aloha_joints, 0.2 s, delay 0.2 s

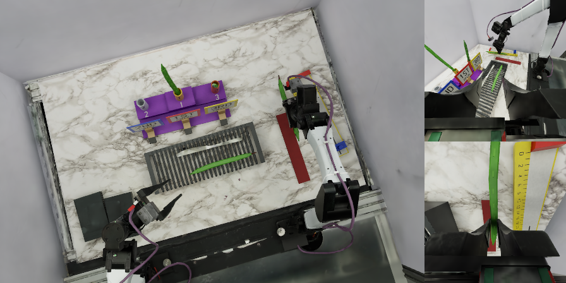R joints -9 104 75 -39 -3 -12, 383 -360 72, 38 0 -93, 5 -100 2, 17. L joints -17 53 40 14 51 -1, 245 96 298, 39 -92 0, -92 -39 0, 49. Camera 236 -21 1342, 11 -3 -99, -27 -96 0
[-0.292, 0.924, 0.693, 0.250, 0.890, -0.019, 0.55, -0.153, 1.808, 1.306, -0.678, -0.048, -0.206, 0.19]

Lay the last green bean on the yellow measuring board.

[-0.292, 0.924, 0.693, 0.250, 0.890, -0.019, 0.56, -0.345, 1.686, 1.315, -0.724, -0.163, -0.477, 0.00]
